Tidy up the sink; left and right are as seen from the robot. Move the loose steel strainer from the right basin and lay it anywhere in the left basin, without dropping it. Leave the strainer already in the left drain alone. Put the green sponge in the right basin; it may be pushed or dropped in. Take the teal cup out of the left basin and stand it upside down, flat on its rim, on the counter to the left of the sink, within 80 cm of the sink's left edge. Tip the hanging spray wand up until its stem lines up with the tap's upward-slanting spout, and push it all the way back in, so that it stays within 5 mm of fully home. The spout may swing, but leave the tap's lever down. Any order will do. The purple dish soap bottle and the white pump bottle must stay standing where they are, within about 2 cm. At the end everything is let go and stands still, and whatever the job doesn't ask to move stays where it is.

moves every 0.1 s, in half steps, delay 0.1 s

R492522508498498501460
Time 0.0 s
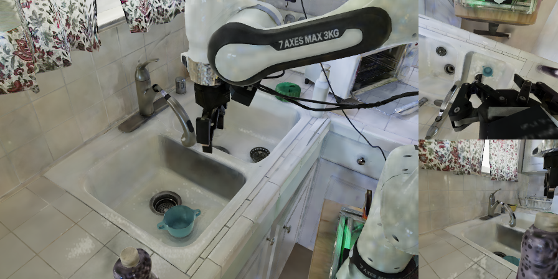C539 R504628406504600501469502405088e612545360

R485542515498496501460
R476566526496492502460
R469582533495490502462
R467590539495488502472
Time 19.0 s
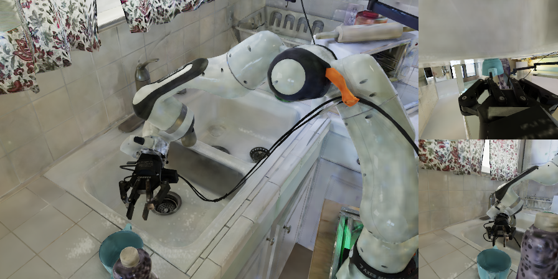C539 R456670384490520402599490488037e552586415

R480508504467498519500
R481508506472500517500
R483510505472500515500
R485512506470500516500
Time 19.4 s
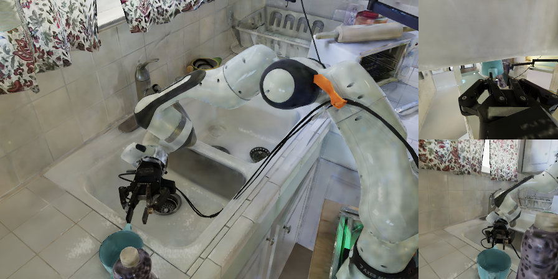C539 R456671382492506401599494491037e550595419

R486510508470502516500
R483510512477502512500
R484506514485504511500
R484502514491504508500
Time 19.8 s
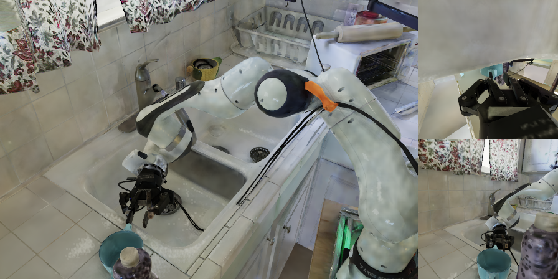C539 R456673382493495400600497493037e549602422

R484496514494504507500
R486494513494504507500
R488496512496504506500
R491500510496504506500
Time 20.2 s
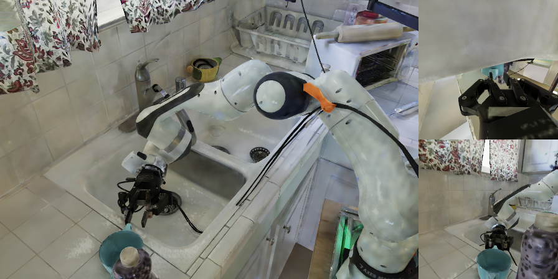C539 R455673382492493401600498492037e549604422

R494504507
R497504503
hold
hold
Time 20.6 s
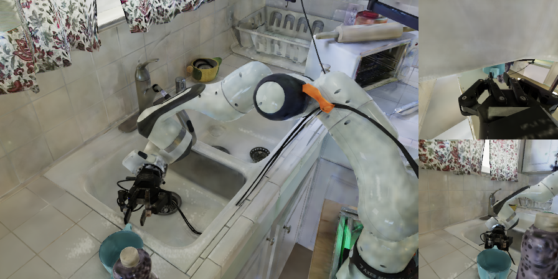C539 R454673384491491401600500491037e549606423

hold
hold
hold
hold
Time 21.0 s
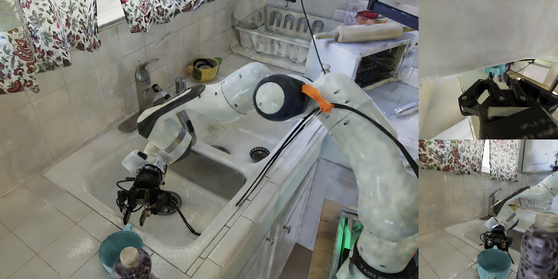C539 R454673383491491401600501491037e549607423

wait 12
R504502498
R504502498
R504502498
hold
R500500489499498498500
R496498480
R492496462500496500500
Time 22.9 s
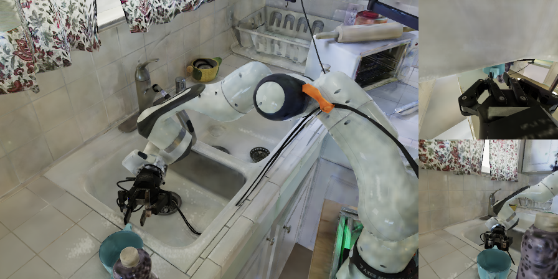C539 R454673383491491401600500491037e549606423

R487496447500494500500
R485494450
R484496459
R483496477
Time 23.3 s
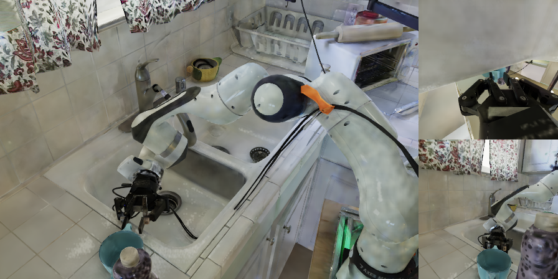C539 R454672376496491400600500496037e547605421

R486496493
R487496501500506500463
R488498503500506500463
R488498503498506501466
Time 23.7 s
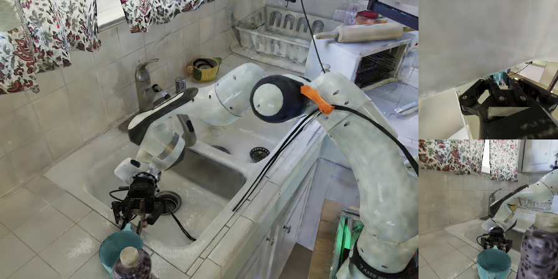C539 R454672374497492400600500497034e546605420

R490498502498504501476
R494496501498504501486
R496498500498502501491
R497498499497500499491
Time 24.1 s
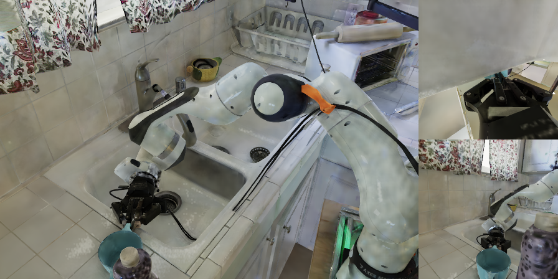C539 R452672374495492400600500495009e546604420

R499498498497500499491
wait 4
R499482503504500500491
R499462503506500499491
R500434504513500501491
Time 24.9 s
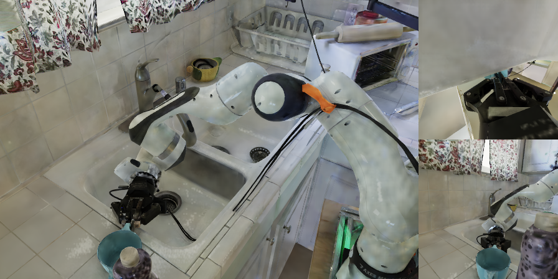C539 R452671374494491401600500494009e547603420

R502412504520500500491
R505430502517498453491
R510456498510496408491
R511484495504496376491
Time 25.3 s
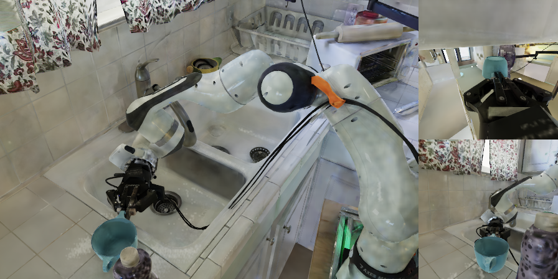C539 R451660375494496400599489495009e549597419

R511504495500498360491
R509510496497498355491
R509506496494498352491
R510498498494496352491
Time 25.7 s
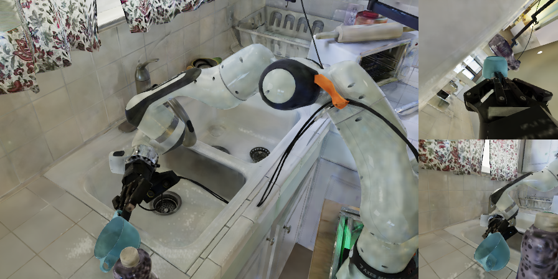C539 R451660375493499400568427496009e549593416

R512494497494496352491
R513492499494494352491
R511490500493494350491
R510490498493496350491
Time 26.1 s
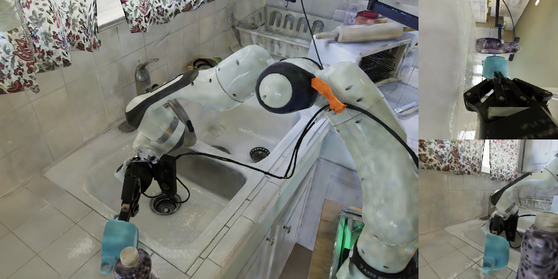C539 R451661375493498400507400501009e547592414

R510490498493496350491
R512490497493494350491
R512490497493494350491
R512490497492494348491
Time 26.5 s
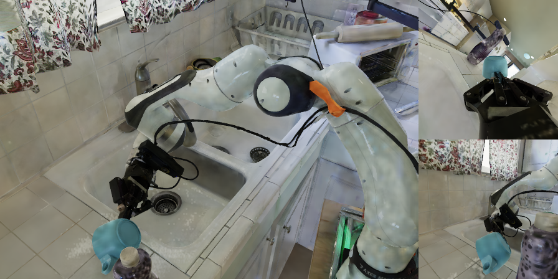C539 R451661375493498400428431506009e545591411

R510492498494496347491
R510512498501496393491
R512530497506496438491
R512548497509496472491
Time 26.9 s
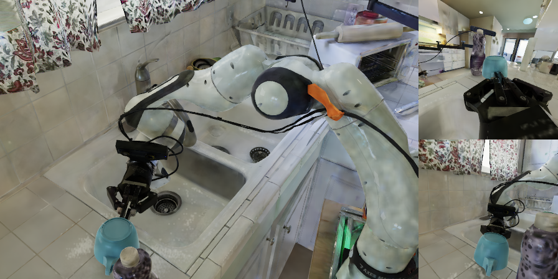C539 R451662375493500400401491507009e544590409

R510558498512496484491
R506562499513496490491
R506560499513496494491
R506554499511496495491
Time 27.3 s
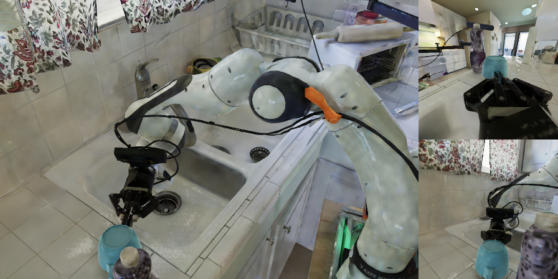C539 R451667375492502400400498508009e543591409

R507544501512494497491
R507538501511494500491
R507536501511494500491
R507534501509494500491
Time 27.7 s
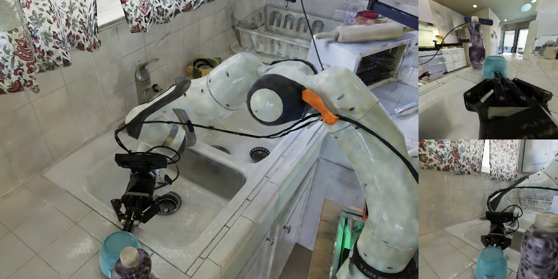C539 R452673374491505400400501509009e542593409

R507536501509492500491
R507536501507492501491
R505530502508492503491
R503526503508492503491
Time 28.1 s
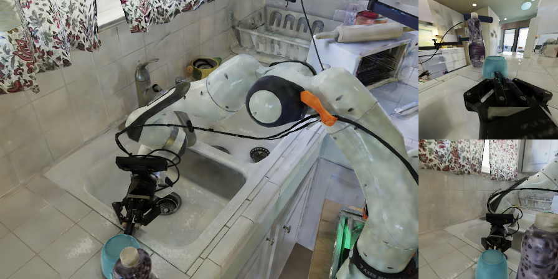C539 R452675374491505401400501509009e542594409

R503520503508492503491
R503518503508492503491
R503516503508492503491
R503516503508492503491
